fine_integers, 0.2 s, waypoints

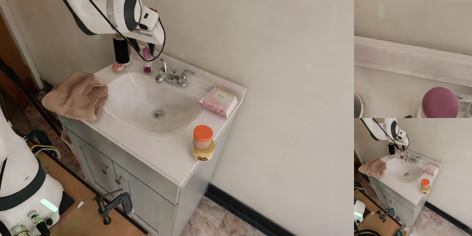R 610 109 117, 46 9 -88, 18 -98 -1, 60. Camera -25 -419 534, 63 34 -70, 54 -84 7
61015,10947,11701,-29916,-2669,-7406,6048

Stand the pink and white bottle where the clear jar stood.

62064,11524,11079,-29867,-2737,-7532,5962
